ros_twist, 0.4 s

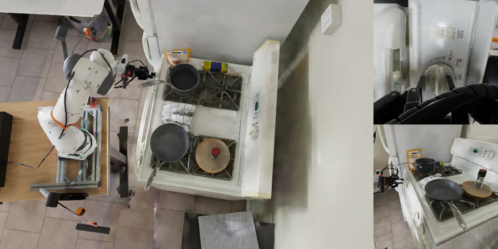R 421 395 -63, 96 -19 -21, 21 1 98, 34. Camera 587 -358 1457, 1 27 -96, 100 -6 0

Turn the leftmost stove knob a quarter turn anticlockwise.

twist: {linear: {x: 0.000, y: -0.001, z: 0.002}, angular: {x: 0.01, y: 0.00, z: -0.01}}
gripper: {position: 0.045}
